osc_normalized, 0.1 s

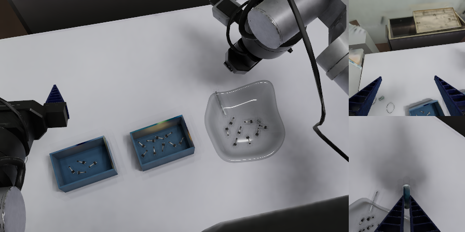R 488 -183 49, 22 13 -97, 52 -86 0, 11. L 440 221 222, 80 -13 -59, -16 -99 0, 103. Camera 142 36 872, 30 -7 -95, -21 -98 0

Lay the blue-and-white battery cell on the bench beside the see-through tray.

[0.016, 0.003, -0.004, 0.000, -0.006, -0.039, 1.00, 0.000, 0.000, 0.000, 0.000, 0.000, 0.000, -1.00]
